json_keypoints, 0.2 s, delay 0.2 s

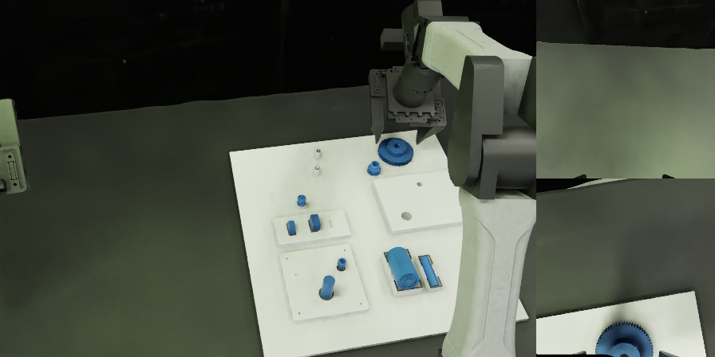R 465 -346 43, 34 -7 -94, -21 -98 0, 70. L 332 253 215, 70 1 -72, 1 -100 0, 73. Camera -107 12 714, 61 -14 -78, -20 -98 2
{"right": {"points": [424.0, -338.1, 155.3, 474.3, -302.3, 43.1, 456.0, -390.0, 42.7]}, "left": {"points": [248.2, 251.7, 301.1, 332.6, 206.7, 215.0, 331.2, 299.7, 215.2]}}

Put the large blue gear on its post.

{"right": {"points": [421.2, -336.9, 147.4, 470.7, -301.6, 34.7, 452.4, -388.9, 34.6]}, "left": {"points": [248.1, 251.6, 300.8, 332.5, 206.6, 214.7, 331.1, 299.6, 215.0]}}
